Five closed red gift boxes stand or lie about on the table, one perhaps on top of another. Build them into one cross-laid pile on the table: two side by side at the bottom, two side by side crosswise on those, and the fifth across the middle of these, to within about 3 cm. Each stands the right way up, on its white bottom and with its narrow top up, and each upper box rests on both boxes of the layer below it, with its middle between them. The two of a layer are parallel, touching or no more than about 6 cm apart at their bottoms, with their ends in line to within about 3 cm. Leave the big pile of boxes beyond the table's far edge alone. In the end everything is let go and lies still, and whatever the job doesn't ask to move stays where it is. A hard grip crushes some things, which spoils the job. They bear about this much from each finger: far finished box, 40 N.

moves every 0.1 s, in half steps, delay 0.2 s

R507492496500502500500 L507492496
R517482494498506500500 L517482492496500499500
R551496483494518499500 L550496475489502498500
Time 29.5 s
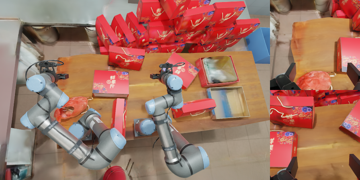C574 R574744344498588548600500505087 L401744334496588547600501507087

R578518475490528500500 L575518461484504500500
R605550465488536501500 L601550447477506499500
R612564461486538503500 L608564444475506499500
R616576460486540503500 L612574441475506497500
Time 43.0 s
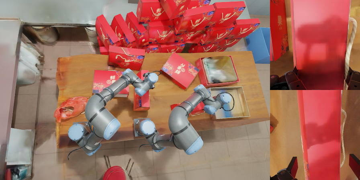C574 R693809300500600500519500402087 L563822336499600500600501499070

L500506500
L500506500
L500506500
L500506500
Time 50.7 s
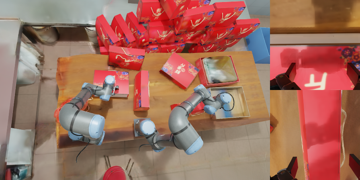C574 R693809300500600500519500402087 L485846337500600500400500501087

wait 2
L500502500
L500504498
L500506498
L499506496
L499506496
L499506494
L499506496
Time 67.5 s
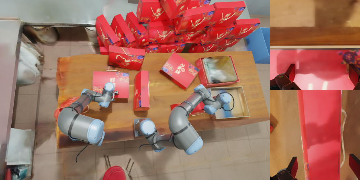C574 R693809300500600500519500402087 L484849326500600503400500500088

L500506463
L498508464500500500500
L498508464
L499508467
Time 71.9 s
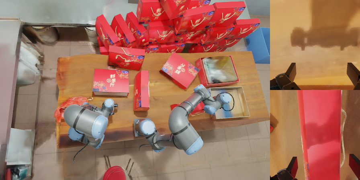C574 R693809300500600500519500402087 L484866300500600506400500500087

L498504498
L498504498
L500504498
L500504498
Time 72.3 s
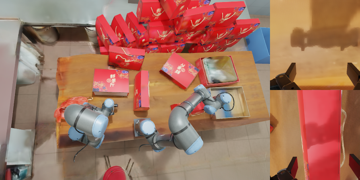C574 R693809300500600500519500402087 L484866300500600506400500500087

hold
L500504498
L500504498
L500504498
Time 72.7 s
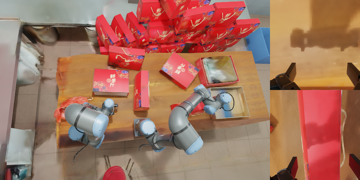C574 R693809300500600500519500402087 L484867300500600506400500500087

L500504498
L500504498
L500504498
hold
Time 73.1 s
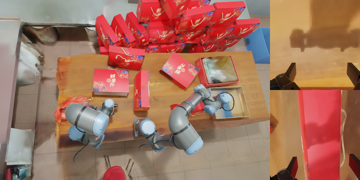C574 R693809300500600500519500402087 L484867301500600506400500500087

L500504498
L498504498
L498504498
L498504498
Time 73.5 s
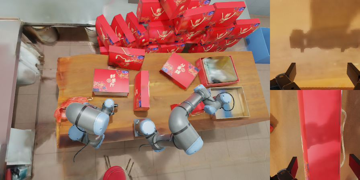C574 R693809300500600500519500402087 L484868301500600506400500500087

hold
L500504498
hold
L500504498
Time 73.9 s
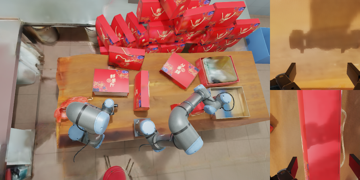C574 R693809300500600500519500402087 L484868301500600506400500500087

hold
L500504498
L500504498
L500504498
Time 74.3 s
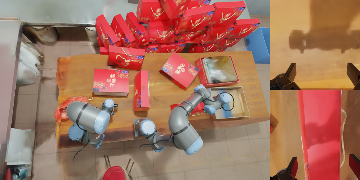C574 R693809300500600500519500402087 L484869301500600506400500500087

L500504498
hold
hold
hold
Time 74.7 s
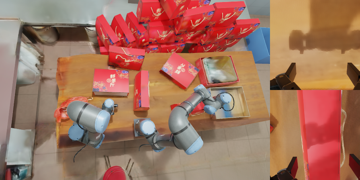C574 R693809300500600500519500402087 L484869301500600506400500500087

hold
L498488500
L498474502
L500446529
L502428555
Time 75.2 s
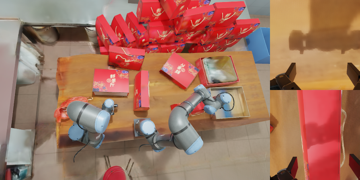C574 R693809300500600500519500402087 L484868300500600505400500500087

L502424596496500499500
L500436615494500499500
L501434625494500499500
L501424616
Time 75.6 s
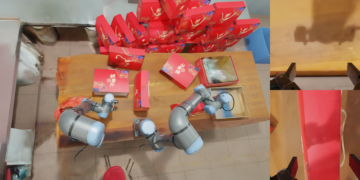C574 R693809300500600500519500402087 L484855314500600503400500500087

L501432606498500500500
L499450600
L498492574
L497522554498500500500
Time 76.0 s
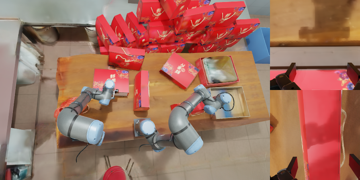C574 R693809300500600500519500402087 L484845332500600501400500500087

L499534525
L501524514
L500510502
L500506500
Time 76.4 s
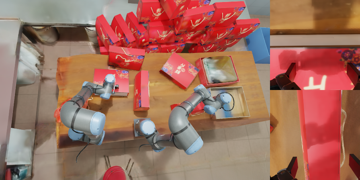C574 R693809300500600500519500402087 L484847341500600500400500500087

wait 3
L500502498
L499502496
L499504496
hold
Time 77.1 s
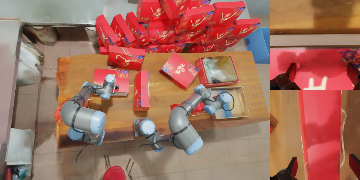C574 R693809300500600500519500402087 L484848341500600500400500500087

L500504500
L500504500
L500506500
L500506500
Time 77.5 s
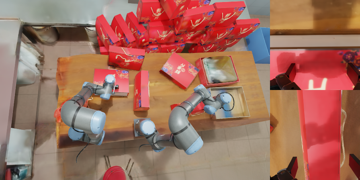C574 R693809300500600500519500402087 L484849340500600500400500500087

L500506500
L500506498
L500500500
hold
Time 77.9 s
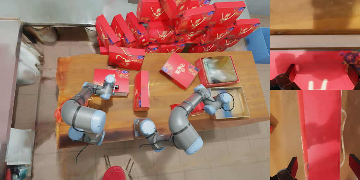C574 R693809300500600500519500402087 L484850341500600500400500500088

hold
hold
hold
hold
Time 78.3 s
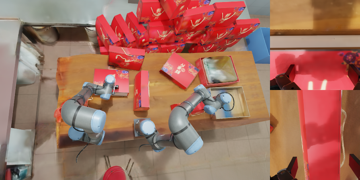C574 R693809300500600500519500402087 L484850340500600500400500500088

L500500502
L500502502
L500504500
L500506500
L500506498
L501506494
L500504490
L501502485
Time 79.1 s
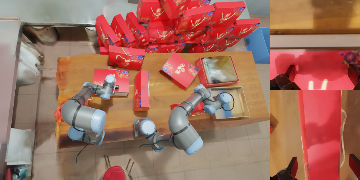C574 R693809300500600500519500402087 L484850341500600501400500500088

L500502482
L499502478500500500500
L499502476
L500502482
